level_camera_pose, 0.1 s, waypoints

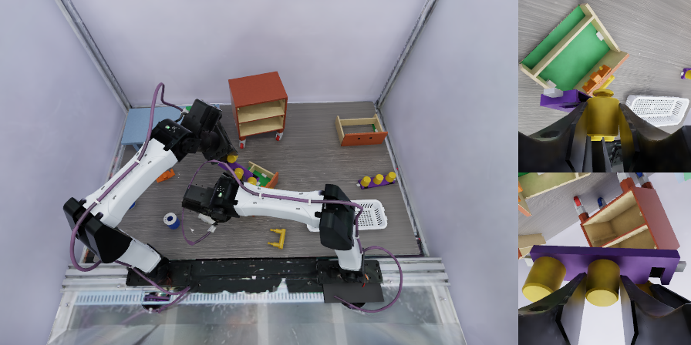R -77 720 408, 1 69 73, -82 -41 40, 29. L -96 672 463, 28 80 54, 83 -48 28, 29. Camera 929, -1 86 51, 100 1 0
R481680352501569573418459540029 L476668366528580554583452528029

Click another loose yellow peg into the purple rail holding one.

R481679352501568573419457541000 L475666365529578556583450526000
